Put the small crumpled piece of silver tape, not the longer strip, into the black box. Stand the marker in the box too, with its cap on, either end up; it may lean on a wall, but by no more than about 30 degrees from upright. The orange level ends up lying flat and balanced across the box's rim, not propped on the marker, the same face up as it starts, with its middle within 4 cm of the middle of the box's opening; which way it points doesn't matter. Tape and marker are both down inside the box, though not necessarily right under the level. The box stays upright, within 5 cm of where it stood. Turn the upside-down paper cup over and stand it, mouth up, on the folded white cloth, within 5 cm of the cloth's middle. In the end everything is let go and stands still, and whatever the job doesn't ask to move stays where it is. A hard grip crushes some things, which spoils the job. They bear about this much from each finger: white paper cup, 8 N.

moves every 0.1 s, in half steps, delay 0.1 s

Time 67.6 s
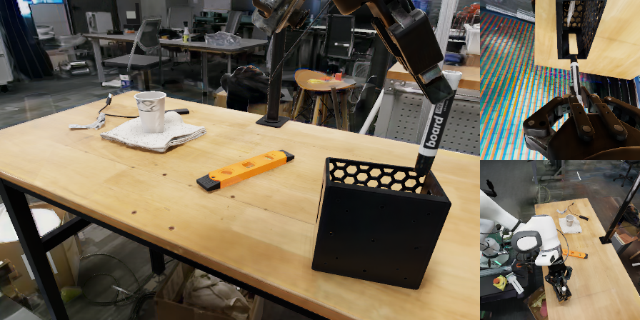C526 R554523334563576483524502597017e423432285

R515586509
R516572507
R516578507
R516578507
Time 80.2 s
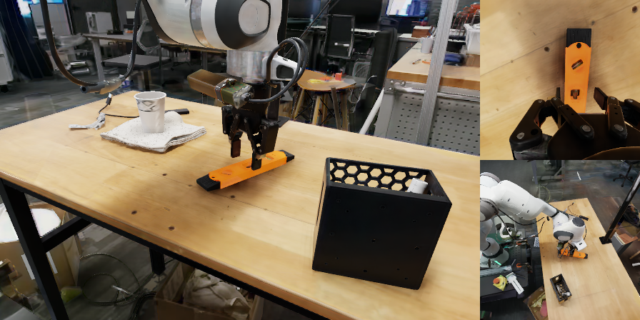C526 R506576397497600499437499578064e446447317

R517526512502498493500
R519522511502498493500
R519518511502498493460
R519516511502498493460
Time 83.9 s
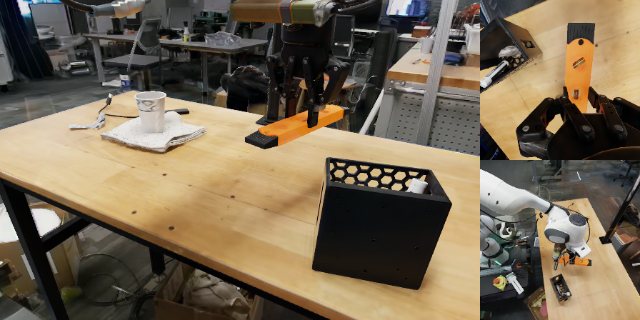C526 R527544374504600499430503572041e438438302

R511470422502492509490
R503470436502494509490
R504468435503494507490
R504468432503494507490
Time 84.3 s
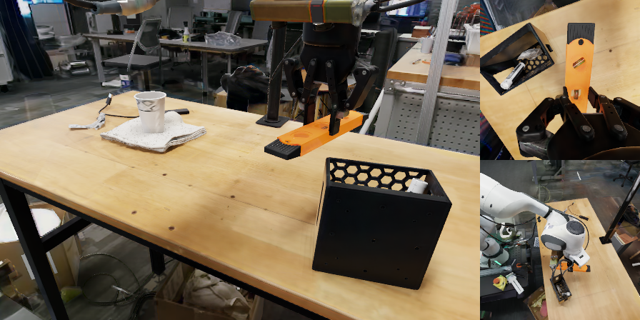C526 R533543364503600498428503569041e439438300

R511468424503492507490
R501470440503494507490
R504470438505494509490
R502470442505494509490
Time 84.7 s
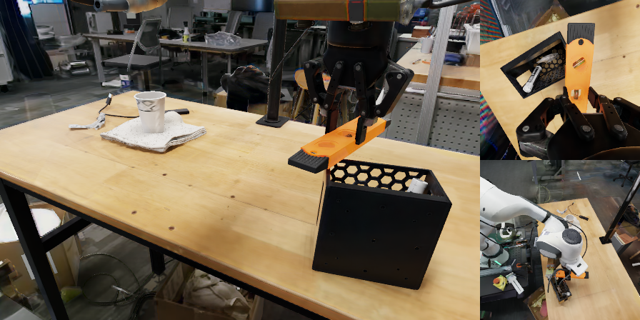C526 R539542354503600498426504567041e439438297

R504470441505494509490
R503470446505494506490
R495470465505496506490
R491472476505496506490
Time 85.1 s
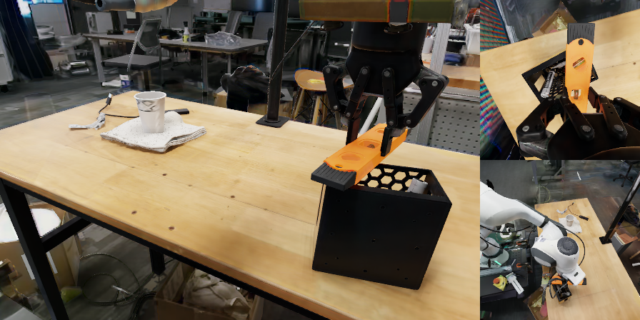C526 R544542344503600498424503565041e440437296

R488474482505496506490
R489476483506496508490
R489478483506496508490
R490478485506498508490
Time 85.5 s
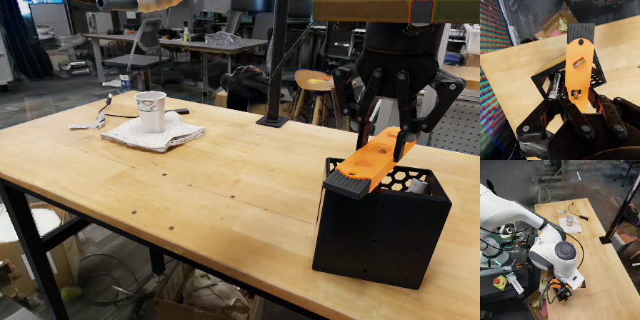C526 R546542341503600498423503564041e440437295

R490480488505498506490
R490480490505498506490
R490482490505498506490
R488482494505498506490
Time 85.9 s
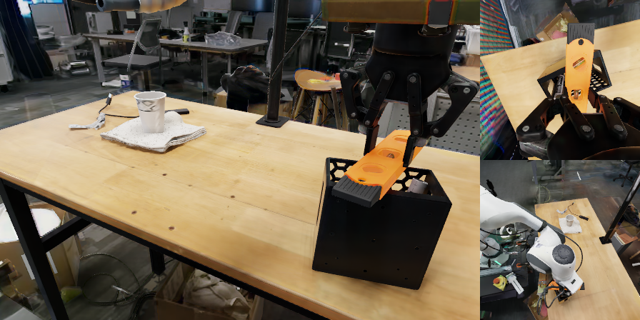C526 R547542338502600498423503563041e441437294

R486482498505498506490
R484482503505498506490
R484482505505500506490
R484482505505500506490
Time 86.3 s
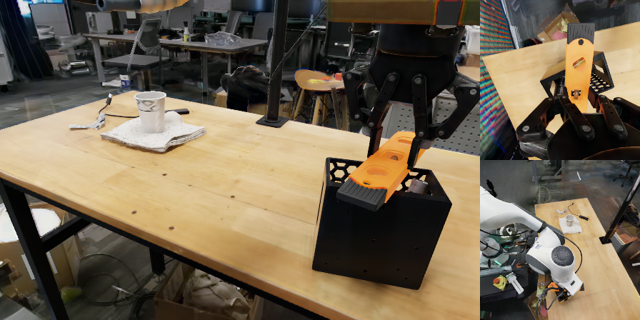C526 R547542337502600498422503563041e441437294

R484482505505500506490
R485482504505500506490
R490482503
R494484502
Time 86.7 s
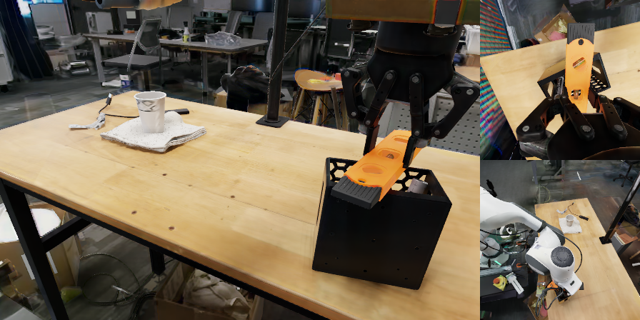C526 R546541337500600499422500563041e440437294

R497490503
R497498503
hold
R500504500
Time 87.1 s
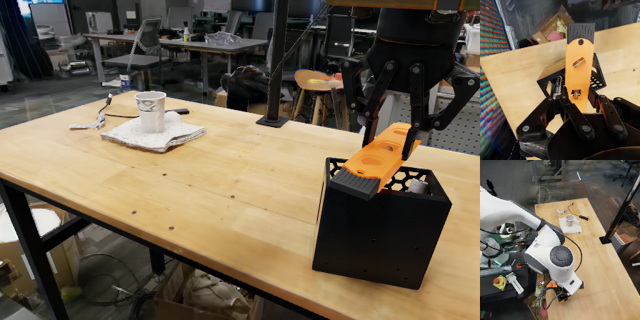C526 R545539337499600500422499563041e440437293

R500504500
R502504499
R500504500
R500504500
R500504500
R500504500
R500504500
R500504500
R500504500
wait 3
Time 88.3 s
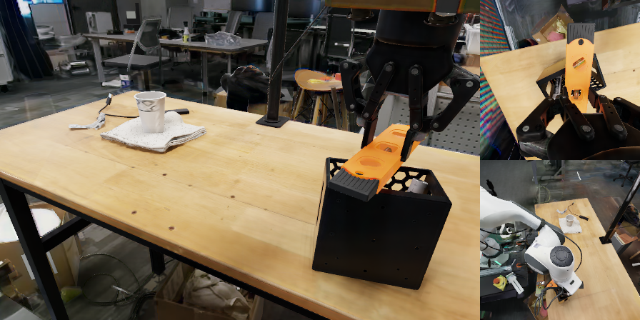C526 R545540337499600500422499563041e440437293

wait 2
R503508500
R503514500
R503516500
R504518502
R505516503
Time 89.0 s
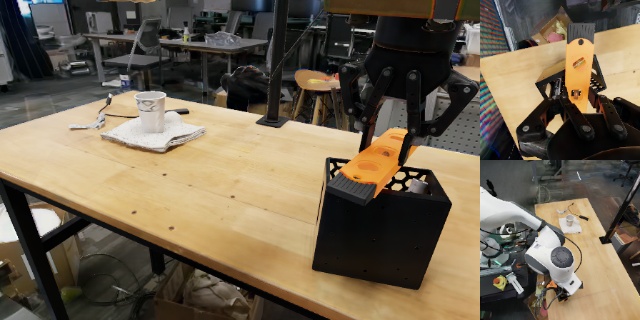C526 R544541337498600500422499563041e440437294

R507518502
R508518504
R508514504
R508510504
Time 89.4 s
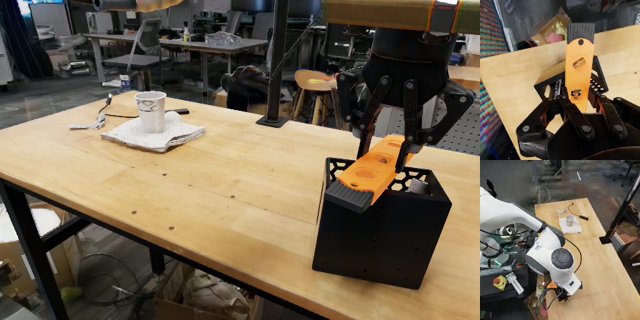C526 R544543337498600500422498563041e441437294

R508506504502500496518
R508504504502500496518
R508504504502500496518
R508504504502500496517
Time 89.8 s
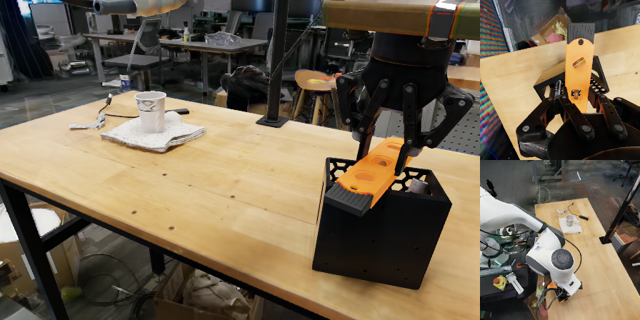C526 R544544337498600500422499563044e441438294

R505504503502500496509
R501504502
hold
hold
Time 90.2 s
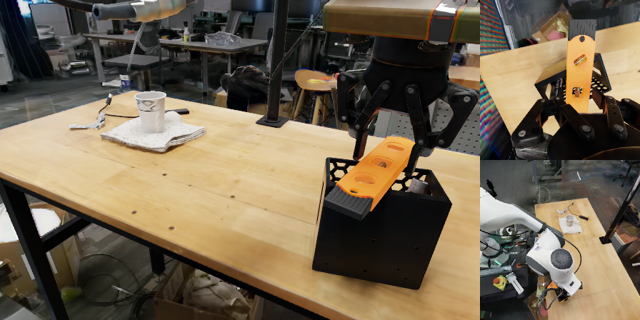C526 R545544337500600500422500563058e441438294

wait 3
R500470500
R500444500
R500402500500500500530
R496368498498500501530
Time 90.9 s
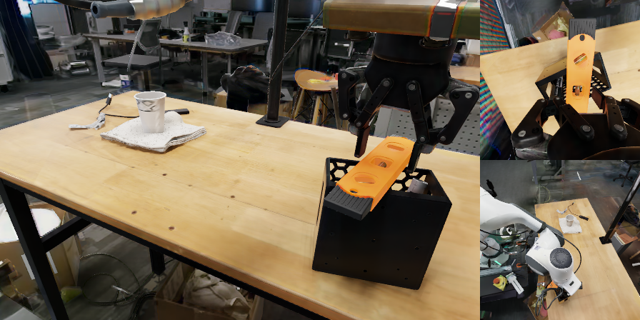C526 R546542338501600501422500563058e440437294

R492364496498500504528
R491374495498500504518
R491418495497500505509
R493456495497500505500
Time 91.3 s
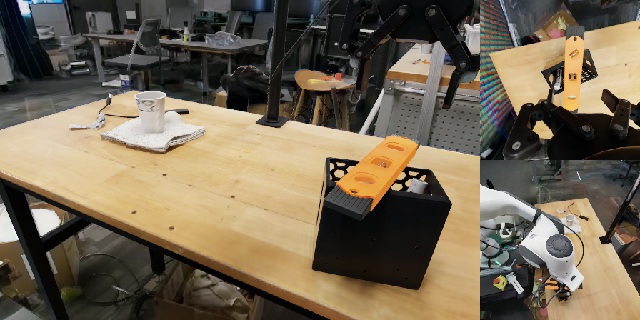C526 R546524338502600502422500563087e436435291

R495484494495500507500
R495494494495500507500
R496494495495500507500
R496494495497500505500
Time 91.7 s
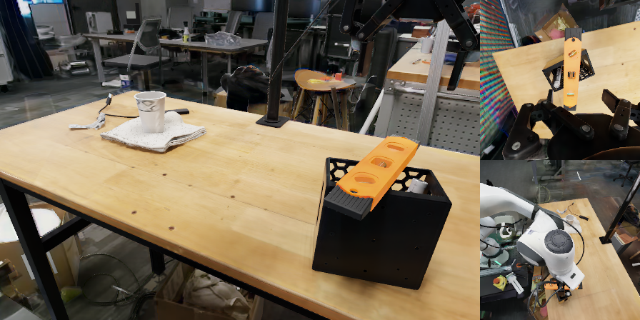C526 R545521338502600502422500563087e435435291

R500494497
R503496497
R504500499
R504502499
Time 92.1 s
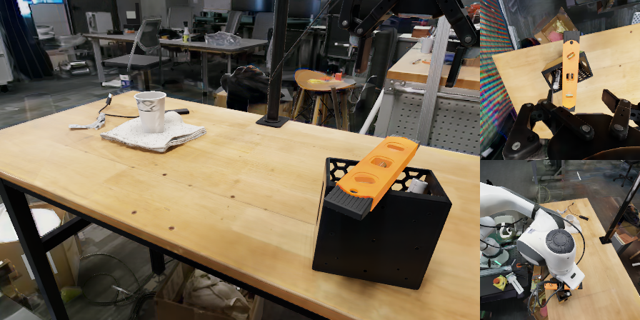C526 R545520337500600501422499563087e435435291

R503502497
hold
hold
hold
